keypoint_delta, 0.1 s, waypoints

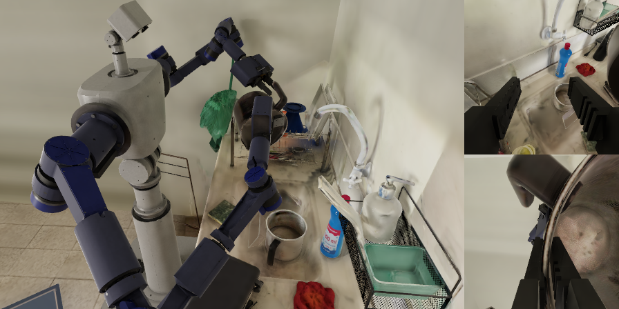R 94 371 782, 15 -12 98, 4 99 11, 4. L 144 410 1008, 65 49 -58, -66 -1 -75, 38. Camera 857, 0 56 83, 100 0 0

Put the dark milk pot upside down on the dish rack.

R493490469525489492521480495 L500501500497499497503498503
